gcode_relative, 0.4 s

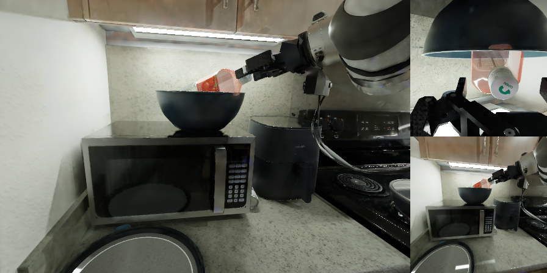R 634 156 448, 88 36 -32, -38 93 0, 88. Camera 181 494 402, 88 -43 -21, -44 -90 3

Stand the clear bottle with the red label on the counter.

G91 G1 X-0.2 Y0.0 Z0.3 A0.1 B0.2 C-0.2 S43.8
